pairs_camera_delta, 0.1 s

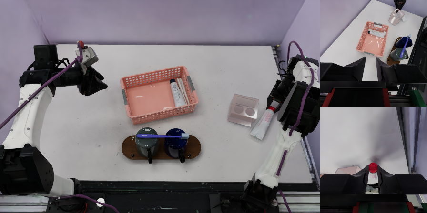R 476 7 1068, -2 52 85, 82 49 -28, 28. L -197 -87 858, 80 -16 57, 47 75 -46, 33. Camera 952, -1 -52 -86

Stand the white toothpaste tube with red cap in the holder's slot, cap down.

R: position x=+10 y=+3 z=-1 rotation rx=-1.0 ry=-6.3 rz=-11.6 grip=-28 | L: position x=+0 y=+0 z=+0 rotation rx=-0.1 ry=+0.0 rz=+0.0 grip=+1
